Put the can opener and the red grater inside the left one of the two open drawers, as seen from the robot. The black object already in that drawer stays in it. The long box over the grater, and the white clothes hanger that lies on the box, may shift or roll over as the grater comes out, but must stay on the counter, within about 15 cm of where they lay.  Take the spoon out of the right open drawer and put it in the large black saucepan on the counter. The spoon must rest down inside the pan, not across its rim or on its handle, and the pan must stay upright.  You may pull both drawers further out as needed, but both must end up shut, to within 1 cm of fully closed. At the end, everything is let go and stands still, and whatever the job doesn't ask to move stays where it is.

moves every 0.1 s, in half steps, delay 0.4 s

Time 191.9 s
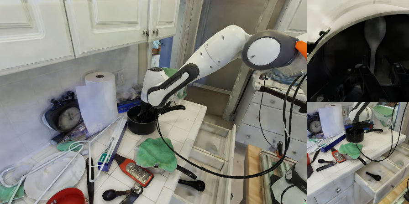C531 R493646427486599507438497422030e586520366

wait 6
R500454500503500503500
R501408498505500508500
R502366494508500514507
R508338486509500516507
R517352451508490514510
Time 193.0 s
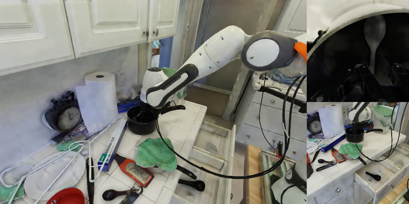C531 R493646427486599507438497422030e586519365

R521376418505482508505
R522424393501472503507
R522462382501464496500
R523488389502462494500
R522500393503460493500
